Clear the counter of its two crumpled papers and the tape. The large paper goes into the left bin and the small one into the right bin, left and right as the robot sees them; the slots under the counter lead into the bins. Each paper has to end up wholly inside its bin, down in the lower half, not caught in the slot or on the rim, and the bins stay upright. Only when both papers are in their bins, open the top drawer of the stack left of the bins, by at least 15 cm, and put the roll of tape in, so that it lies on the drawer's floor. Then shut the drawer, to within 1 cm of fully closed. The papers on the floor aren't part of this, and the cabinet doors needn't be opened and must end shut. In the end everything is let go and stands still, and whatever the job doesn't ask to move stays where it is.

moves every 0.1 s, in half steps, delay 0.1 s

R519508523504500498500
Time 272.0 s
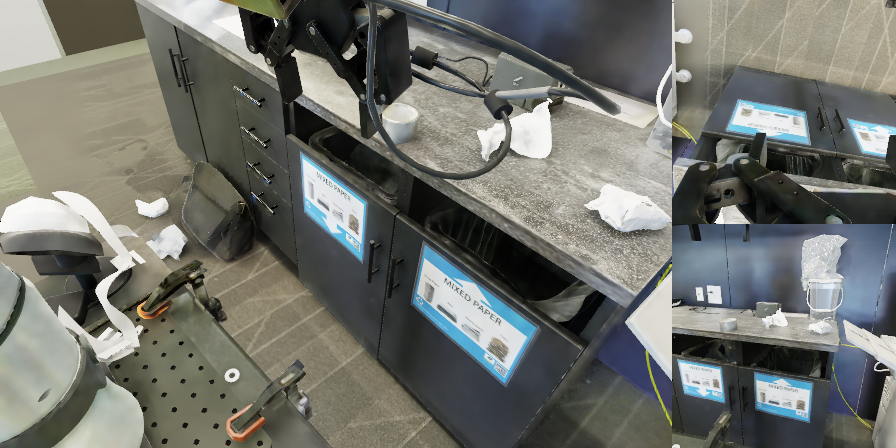C542 R498551339512598516424498565088e392476261

R536516545505500496500
R540520550505498496500
R548528561507498497500
R556528570508500495500
R562526579509500496500
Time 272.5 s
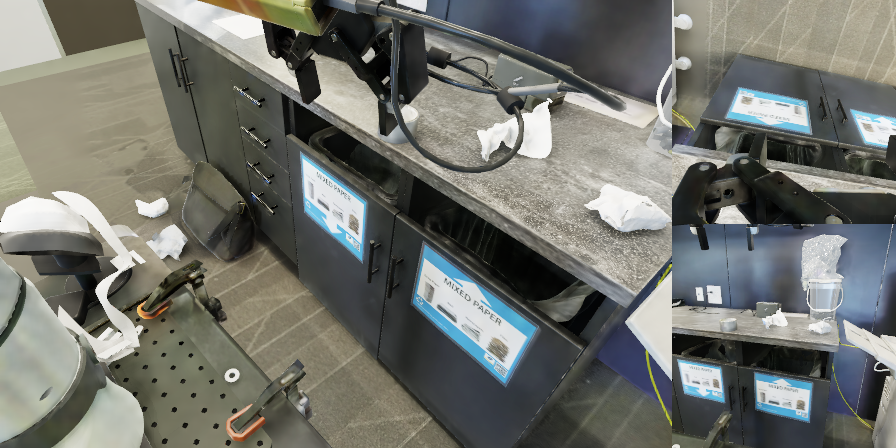C542 R504554347516597519423500564088e398471265

R549518562508502498500
R553518564507502500500
R558518567508502498500
R564520576510502494500
R552516561507502497500
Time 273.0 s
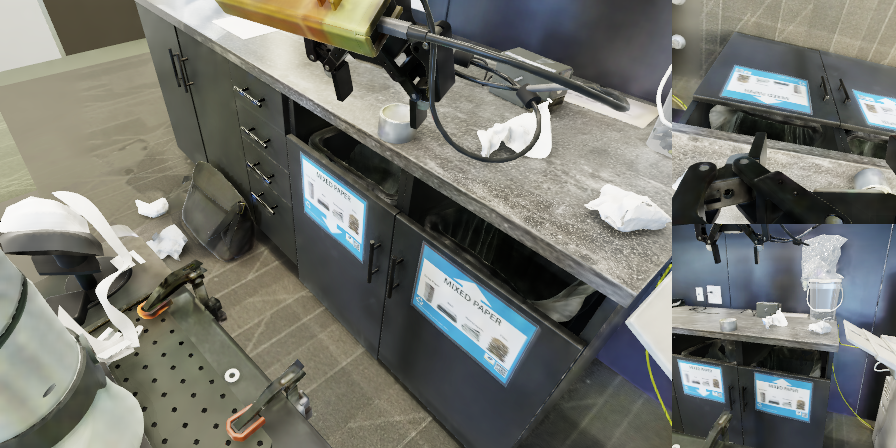C542 R513558358519595524422500563088e410463273

R554520562507500497500
R558520567509500496500
R566522577510500494500
R553518559507500497500
R557520562507498497500
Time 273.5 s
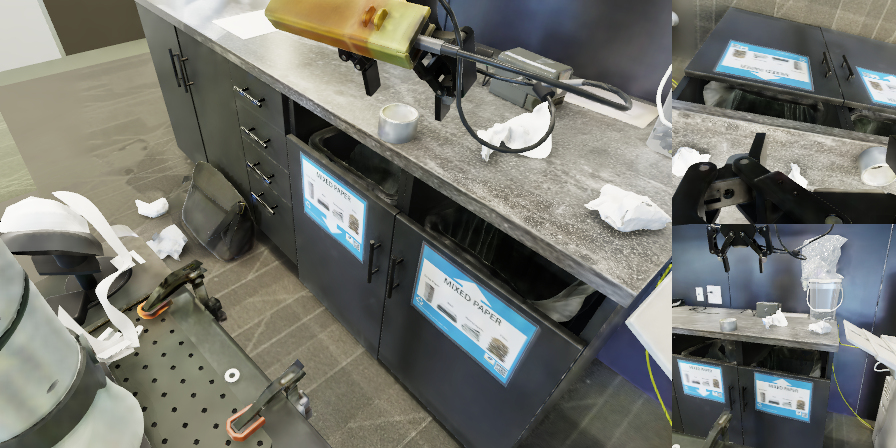C542 R522562369521594527423499563088e422458282

R561520566508498495500
R569522576510496492500
R556518559506496494500
R558522560506496494500
R562522565509498493500
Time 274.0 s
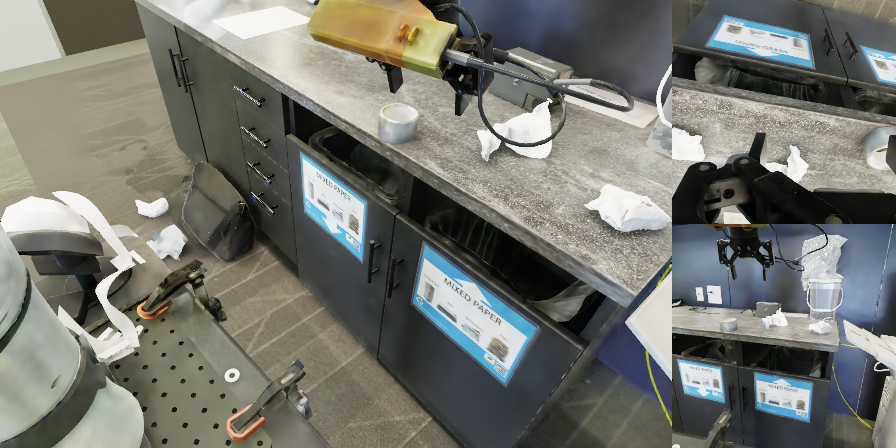C542 R530566379524592531422499563088e434457293

R570522574510498492500
R557518557507498492500
R560522559505496491500
R564522564505496491500
R571522572508496491500
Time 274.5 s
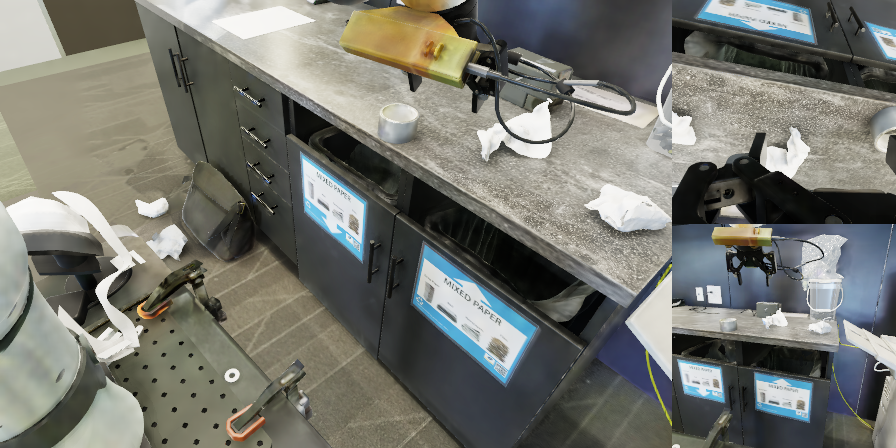C542 R539570390526589536422498563088e443458304

R559516558505496491500
R562520560505498491500
R566522565506498490500
R571522572509498489500
R558518560506496490500
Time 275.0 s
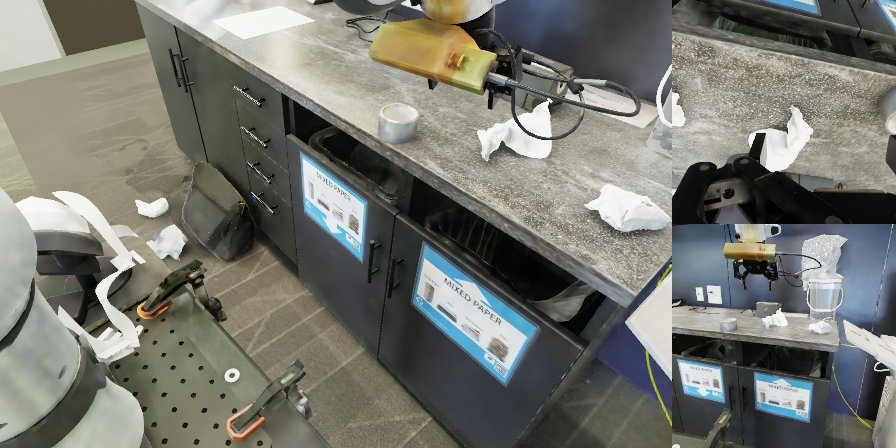C542 R548574400529587540422497562088e450461317

R558524563503496490500
R564526564506498490500
R572528571506498490500
R561524555505498491500
R561532555505498491500
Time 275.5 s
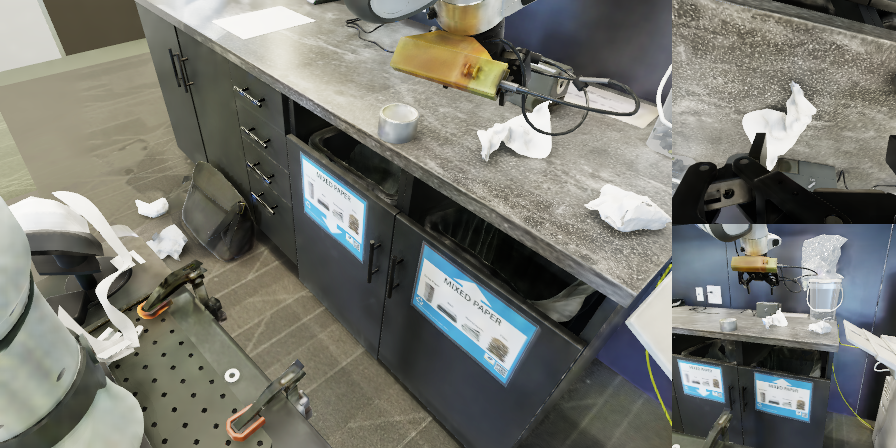C542 R556579411532584543421498561088e457467328

R561538557508498491500
R565542567508498491500
R555534552505498491500
R554540551505498491500
R550542546505500491500
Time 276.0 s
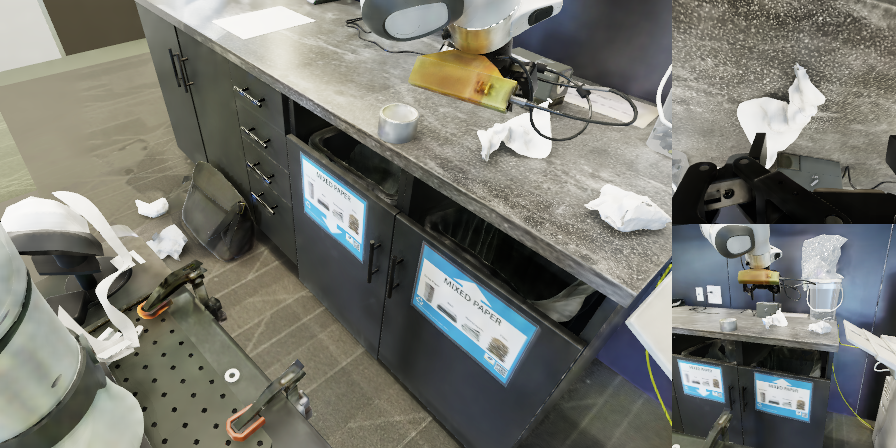C542 R564587420534582546420499560088e465475336

R546540544507500492500
R544538540506500494500
R537530531504498493500
R533522527503498495500
R527518521503500495500
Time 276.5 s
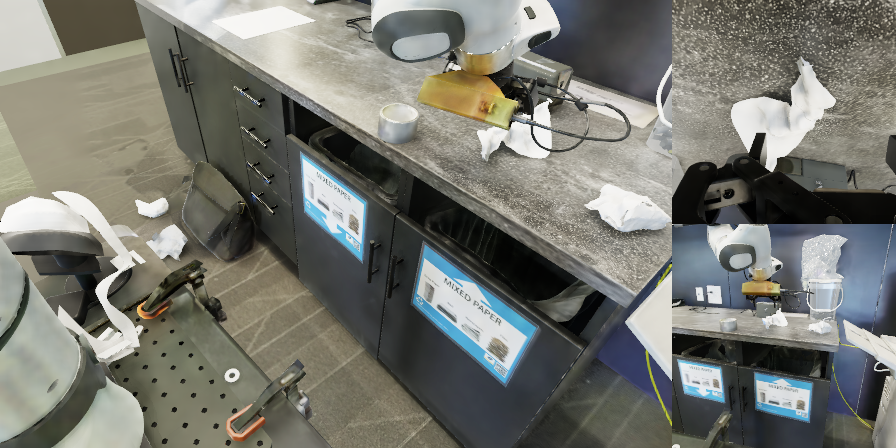C542 R569595426535581548420499560088e471482341

R524512519503500495500
R520510517503500495500
R518510513
R518510513
R517512510
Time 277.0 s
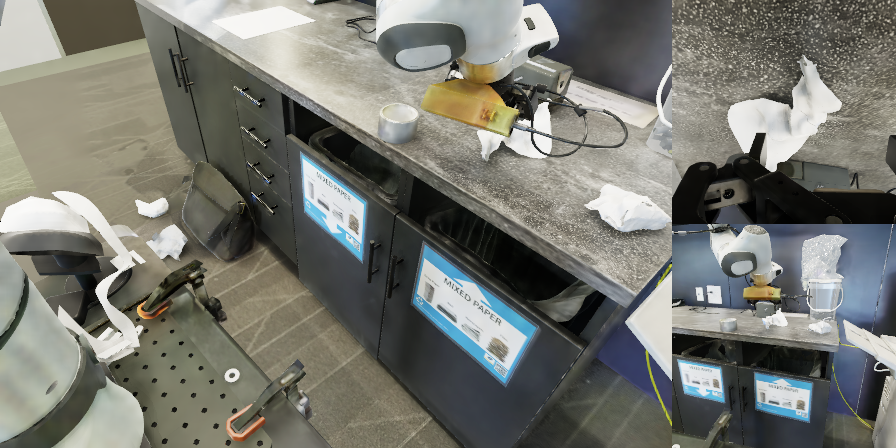C542 R570598428535580548420499560088e474486343

R515506509
R515502506
R513496505
R511494504
R510492503
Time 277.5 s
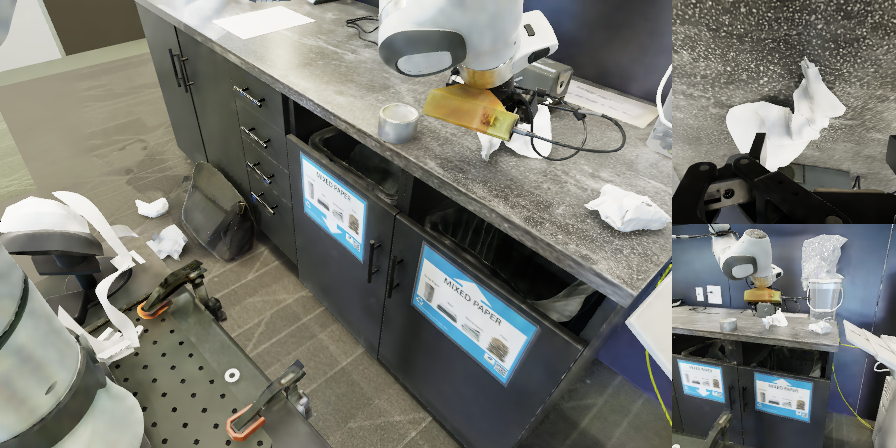C542 R571600429536580548420499560088e475488344

R508494502
R506496501
R504498500
hold
hold
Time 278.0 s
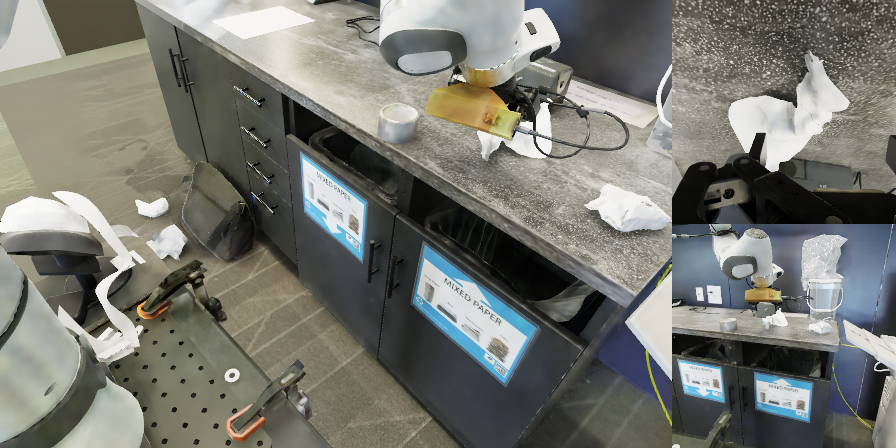C542 R572599430537579549420500560088e476488344

hold
hold
R506526510
R514554520
R517558519
R523566523
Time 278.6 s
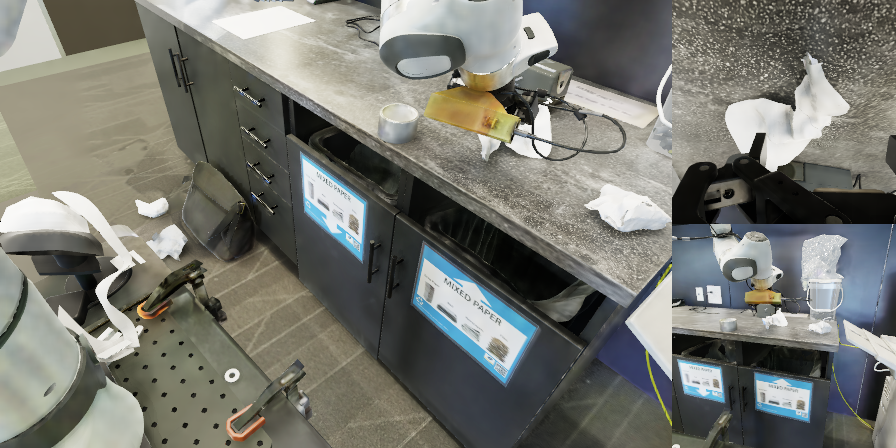C542 R573604431536579549420500560088e478491345

R528564528
R531560535
R532560540
R532558540
R531558542
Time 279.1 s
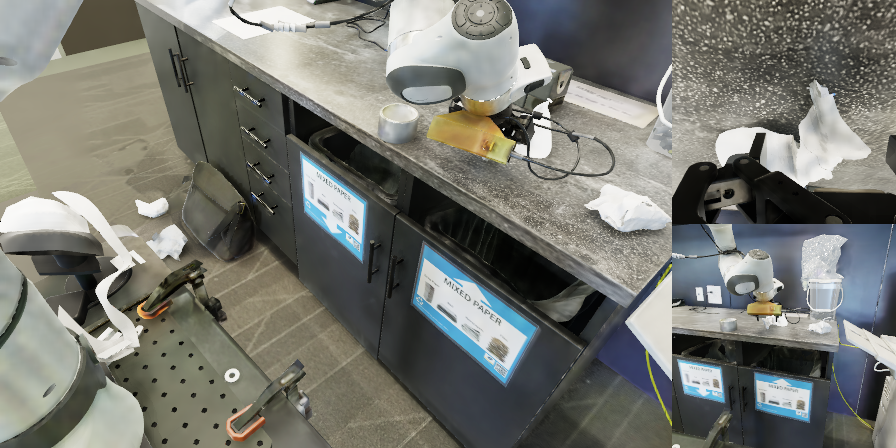C542 R577615435536579549420499560088e482502349

R522540534499498497460
R515524525499498497460
R509508517500498500460
R505498512498500499460
R502496508498498499460
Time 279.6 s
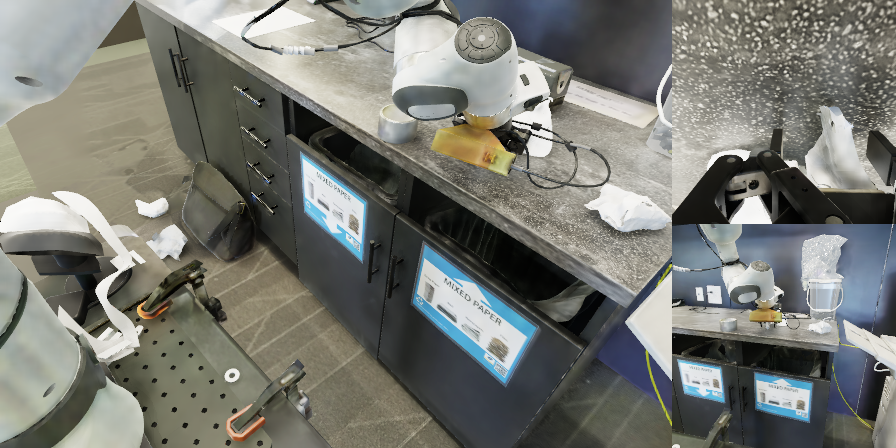C542 R580621439537579550420500560056e485509351

R499496506498498499460
R498500503499500502460
R497502501499500502465
R496506500499500502469
R493506500499500502471
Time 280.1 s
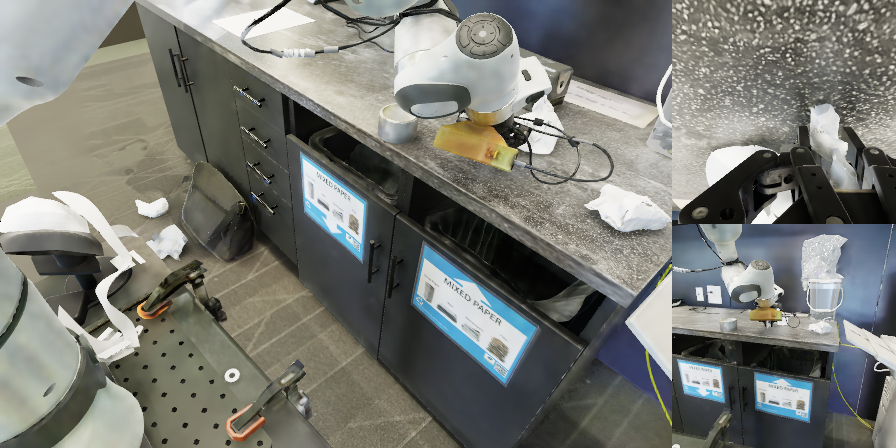C542 R581619440537578550420501559029e484509352

R494506499499500502471
R494506499499500502471
R494506499
R494506499
R494506499
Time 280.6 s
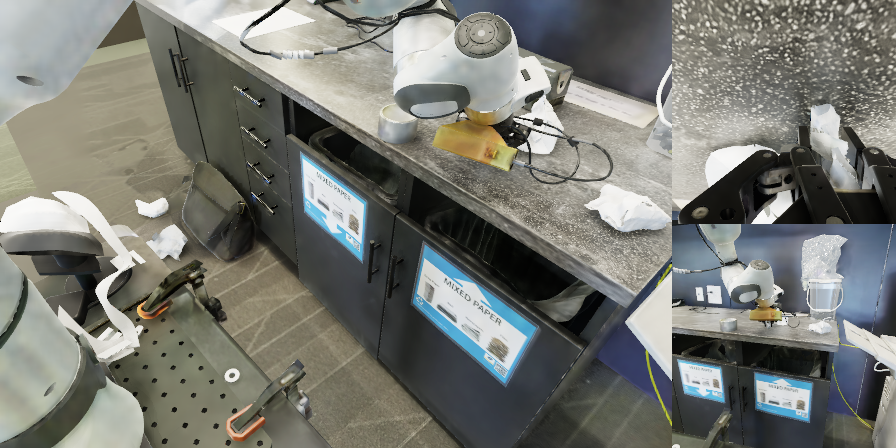C542 R581619440538578549420501560029e484509352

R494506499
R488480493
R481454489
R475430483
R473408479
R480416479
R484434479
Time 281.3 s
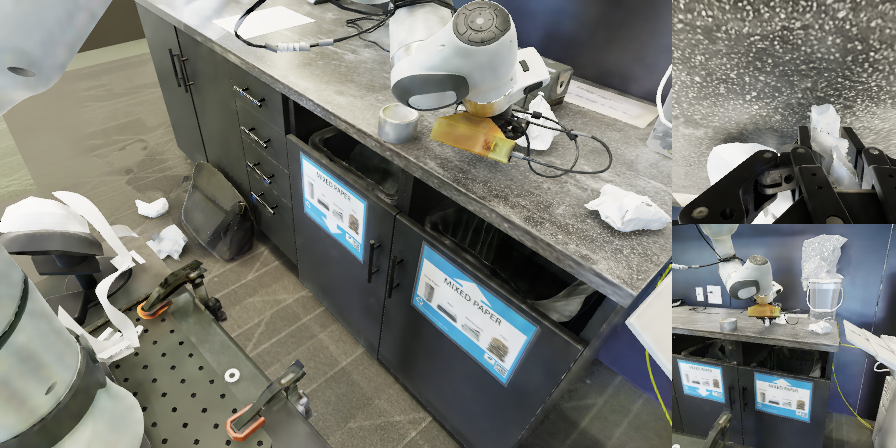C542 R578613440537579549420500560029e482505351

R489456479
R493472480
R496478484
R497480489
R499480495
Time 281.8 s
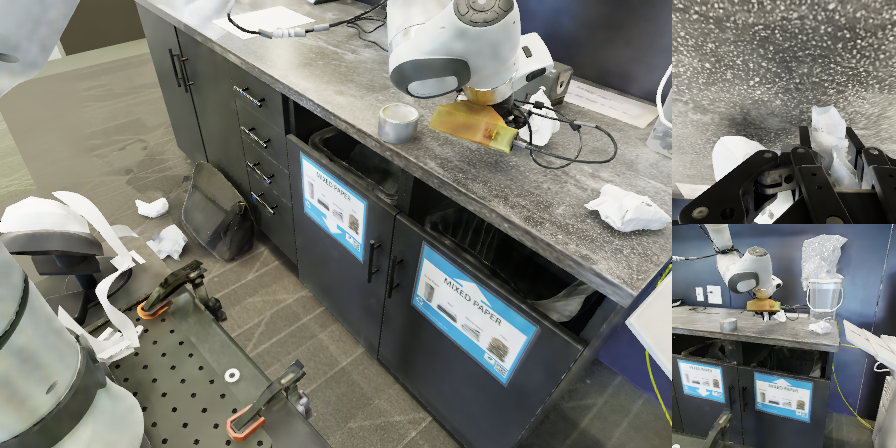C542 R577609437537579549420500560029e480500350

R499486497
R500494500
hold
R502504501
R503504502
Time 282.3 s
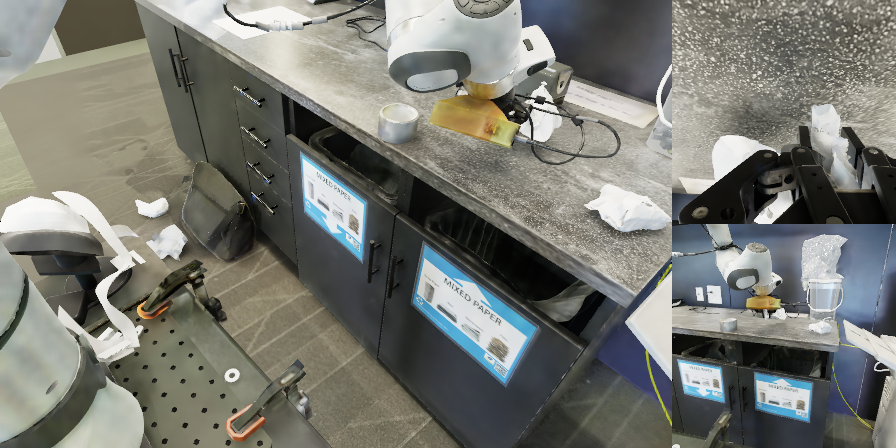C542 R576607437537579549420500560029e479498349

R503502502
R505502503
R505502503
R505502503
R505502503
R505502503
R505502503
R504502505
R502502504
R502502504
R502502504
R504502505
R503500502
hold
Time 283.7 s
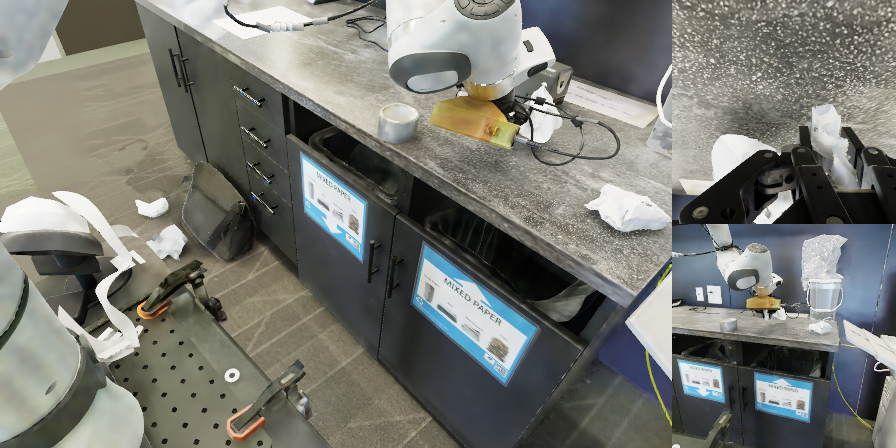C542 R577608437537579549420500560028e479497349

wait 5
R476476486496504502490
R455452471495510504490
R431438459494514506490
R410430449492514509490
R397430439492516509490
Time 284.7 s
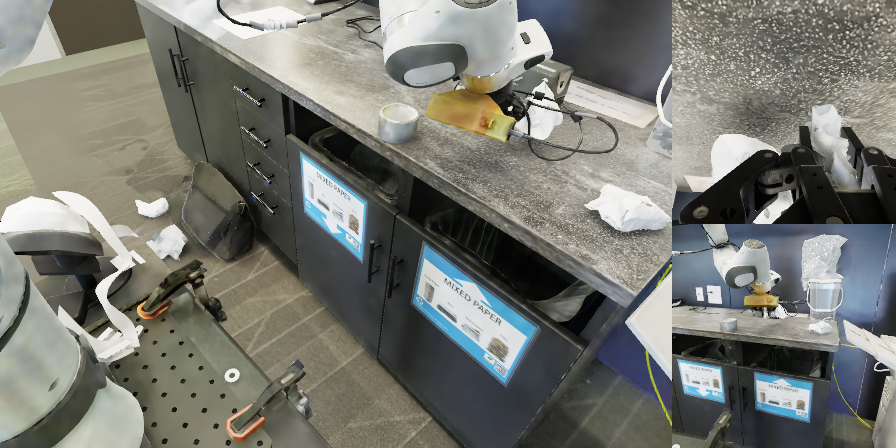C542 R573603436538580547422501563028e475493349

R414448442492512509490
R410464437493512508490
R404476434495510509490
R396482431495510509490
R415482440496508507490
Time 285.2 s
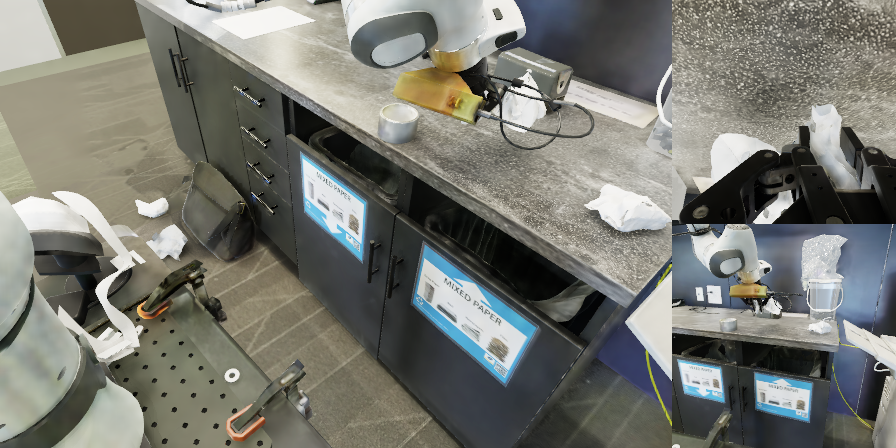C542 R559597430538582542425500566028e464483347

R411484442497508505490
R406484442497508505490
R397488439498508503490
R413488446498508503490
R410488444500508504490
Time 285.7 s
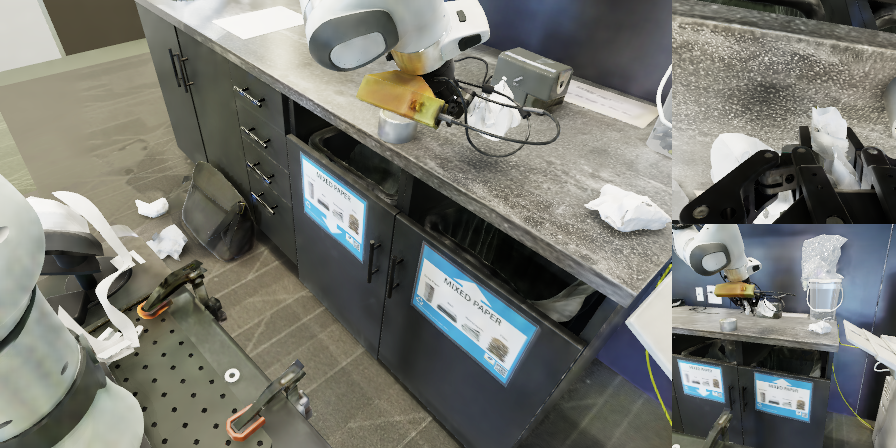C542 R545597424538584540426502568028e457476344

R405488444500508504490
R399488440500510504490
R414488449501508505490
R411488450501508505490
R409490446501508505490
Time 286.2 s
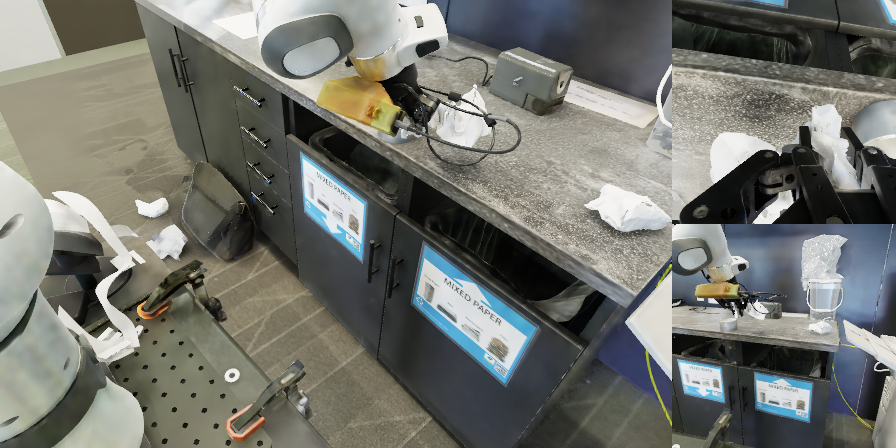C542 R531598419538584538427502569028e451471340

R402490442501510505490
R419490449501510505490
R414498456502508504490
R411508461503508502490
R405518460503508502490
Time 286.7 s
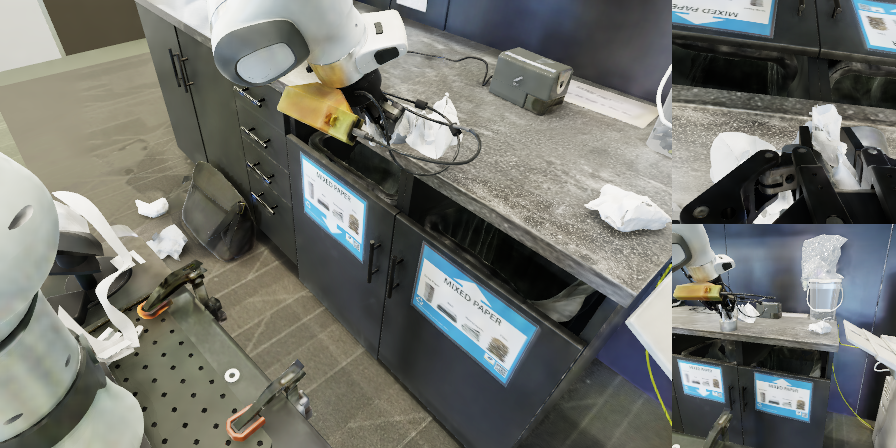C542 R517599415538585537429501570028e448468337

R429514463502506501490
R439526473502504501490
R445538486505504499490
R445554495507502497490
R458552492
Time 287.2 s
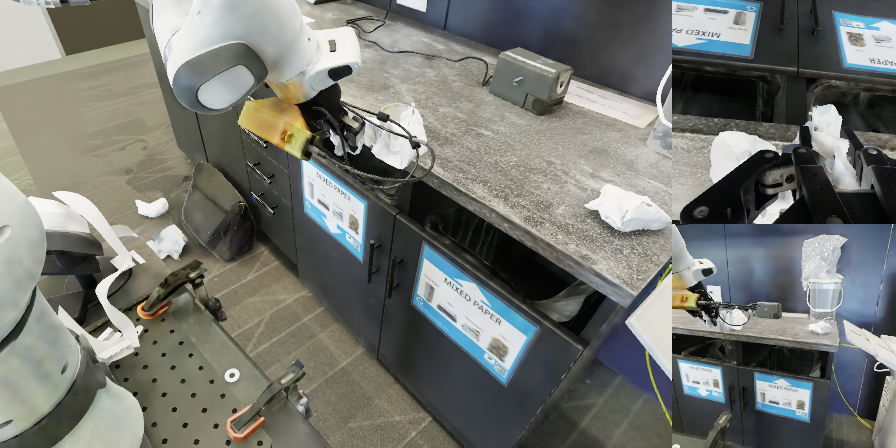C542 R503604415539583540428500570028e449470338

R465566500504504498490
R474570512505504496490
R474578524508502495490
R485566521505502496490
R487570525505502496490
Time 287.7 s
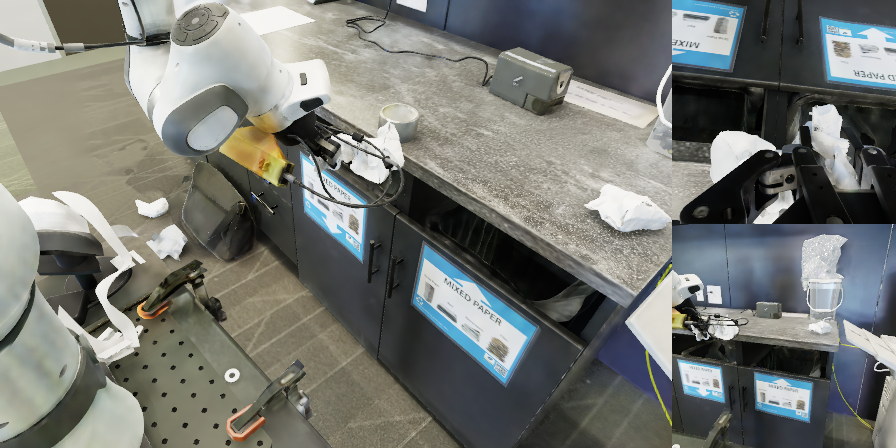C542 R495616418540581543427500568027e454478348

R489574531508502495490
R484578539509502493490
R485566529508502495490
R483572532506502494490
R481574535506500494490e487584565
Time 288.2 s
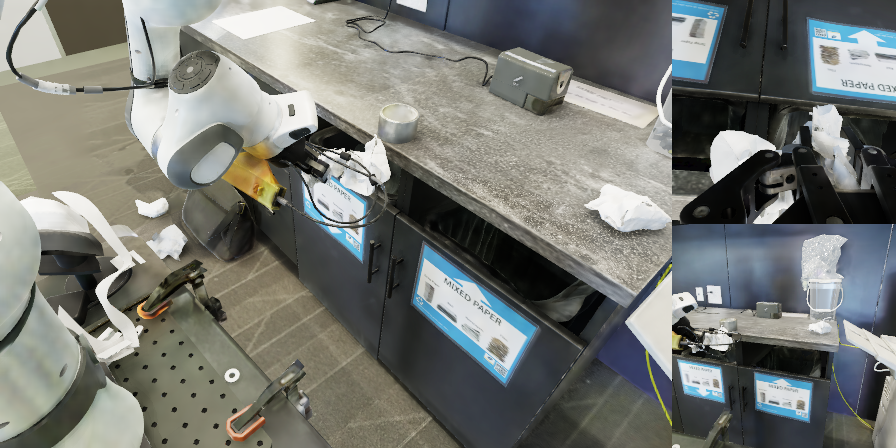C542 R491628424542578546426500567027e457491359

R480578542507500492490
R489562531507500492490
R492566533508500491490
R498570538508500491490
R498578546509500489490e458600554
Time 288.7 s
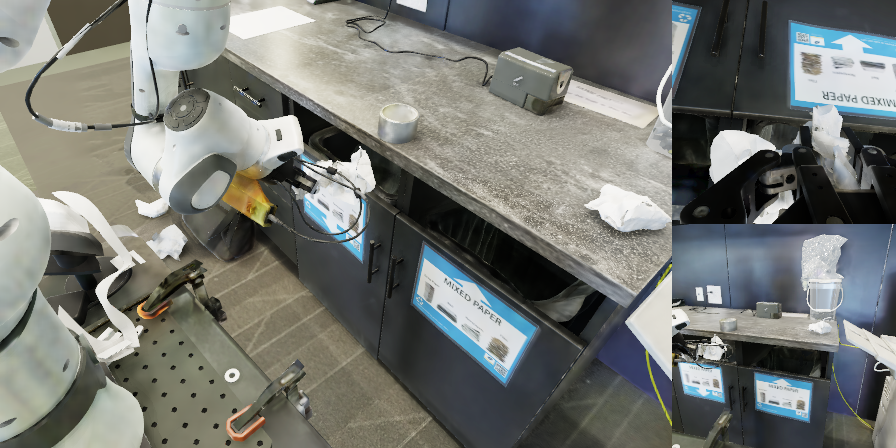C542 R486639431542575551424499565027e456505368

R504562537506500490490e455580545
R518554548509498489490
R531544561510498487490
R545540569513496487490e472580528
R563530575513498487490
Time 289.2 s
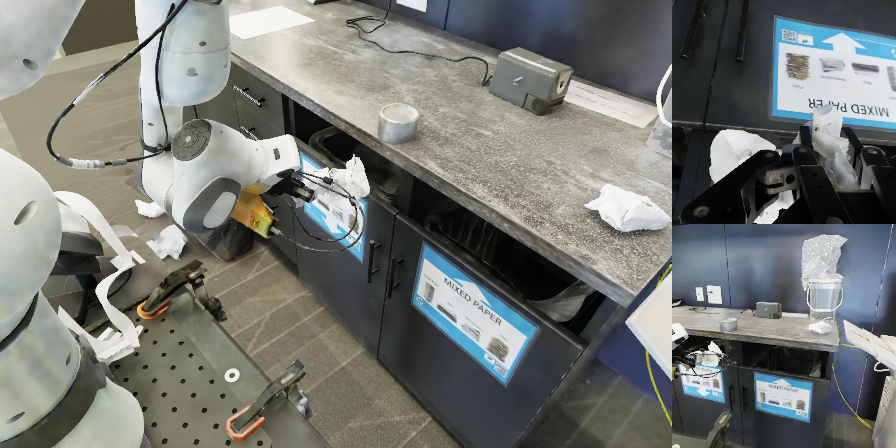C542 R486650441544571555423499563027e452519374

R572522575513496487490
R565516567509496489490
R569512569508496491490
R570510570508496491490
R565508562507496492490
